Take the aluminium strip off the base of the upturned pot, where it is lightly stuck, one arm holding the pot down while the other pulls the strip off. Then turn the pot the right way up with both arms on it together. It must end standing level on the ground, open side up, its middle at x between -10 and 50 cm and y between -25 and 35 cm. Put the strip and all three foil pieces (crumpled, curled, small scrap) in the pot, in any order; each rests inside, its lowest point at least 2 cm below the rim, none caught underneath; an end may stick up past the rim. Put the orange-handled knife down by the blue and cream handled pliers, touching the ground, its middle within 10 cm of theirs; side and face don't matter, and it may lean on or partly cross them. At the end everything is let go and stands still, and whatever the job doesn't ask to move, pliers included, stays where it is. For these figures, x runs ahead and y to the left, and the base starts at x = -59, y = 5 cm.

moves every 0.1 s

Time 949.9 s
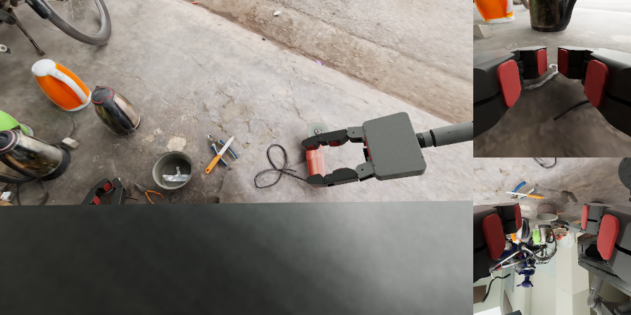C566 R562672323415553500500500400106e669575266 L371727323496530595600504502019e375625213 E500565

hold
hold
hold
L500500500500500500510
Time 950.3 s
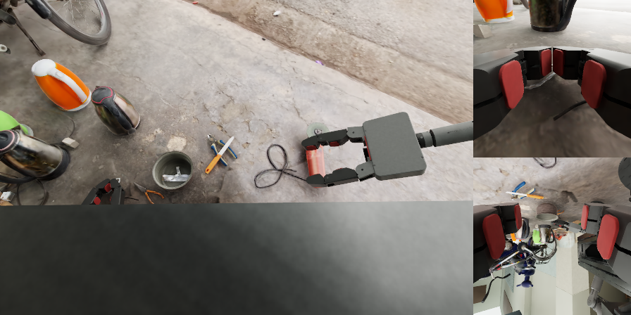C566 R562672323415553500500500400106e669575266 L371727323496530595600504502005e375625213 E500565

L500500500500500500510
L500500500500500500506
hold
hold
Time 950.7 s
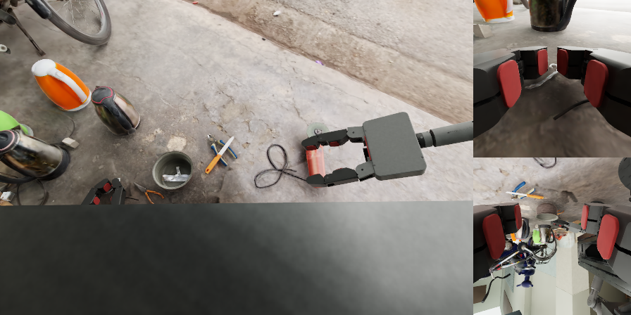C566 R562672323415553500500500400106e669575266 L371727322496530595600504502016e375625213 E500565

hold
hold
L500499500500500500506
L500500500500500500510
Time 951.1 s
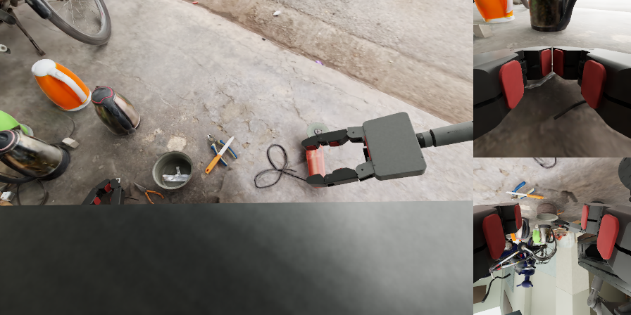C566 R562672323415553500500499400106e669575266 L371727322496530595600504502011e375625213 E500565

L500500500500500500510
L500499500500500500508
hold
hold
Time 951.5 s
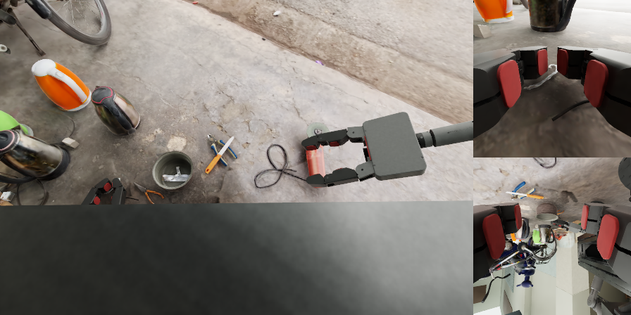C566 R562672323415553500500499400106e669575266 L371727323497530595600504502019e375625213 E500565

hold
hold
hold
L500500500500500500506
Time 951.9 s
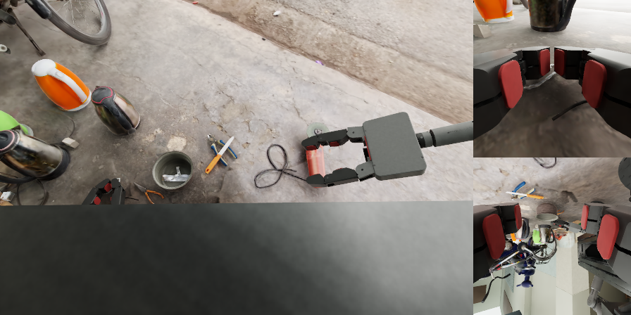C566 R562672323415553500500499400106e669575266 L371727323497530595600504502009e375625213 E500565

hold
L500500500500500500505
L500500500500500500509
L500500500500500500510
